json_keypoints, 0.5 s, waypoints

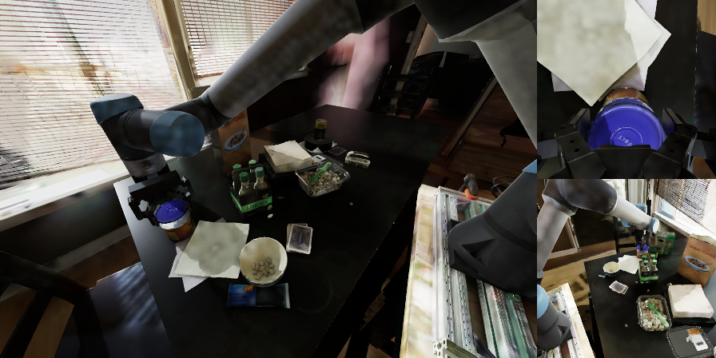R 673 331 102, 0 1 -100, 26 97 1, 77. Camera 248 432 463, 50 -63 -59, -80 -60 -4
{"arm": {"points": [673.3, 330.1, 222.4, 660.6, 284.2, 102.1, 685.9, 377.6, 102.8]}}

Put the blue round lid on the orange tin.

{"arm": {"points": [671.9, 331.6, 198.8, 657.6, 281.3, 78.7, 685.0, 382.7, 78.9]}}
